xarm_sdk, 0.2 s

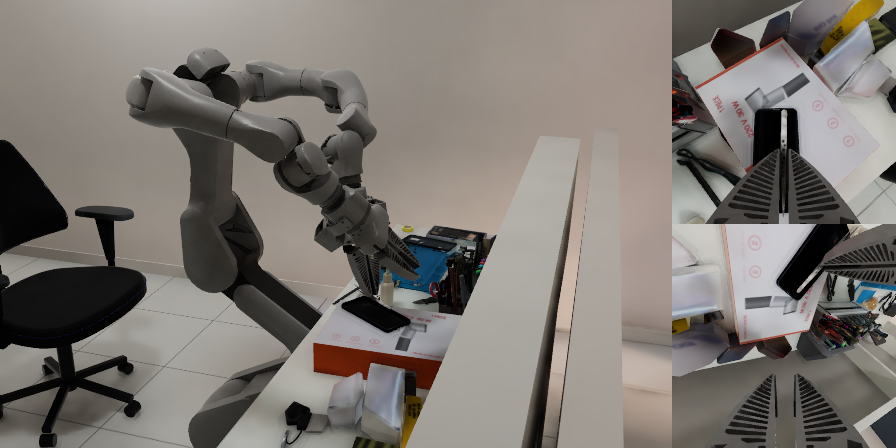R 643 -338 259, 55 45 -71, -22 89 40, 23. L 519 -221 139, 29 -21 -93, -55 -84 2, 8. Camera 964 -1665 852, -32 88 -34, 94 34 0
right.set_servo_cartesian([643.0, -338.3, 258.9, 150.4, 35.7, 175.3])
right.set_gripper_position(166)
left.set_servo_cartesian([519.4, -221.2, 139.2, 178.5, -20.9, -32.6])
left.set_gripper_position(55)

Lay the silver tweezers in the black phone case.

right.set_servo_cartesian([643.1, -338.3, 258.9, 150.3, 35.8, 175.3])
right.set_gripper_position(174)
left.set_servo_cartesian([518.0, -224.2, 130.4, 178.9, -21.4, -31.9])
left.set_gripper_position(24)
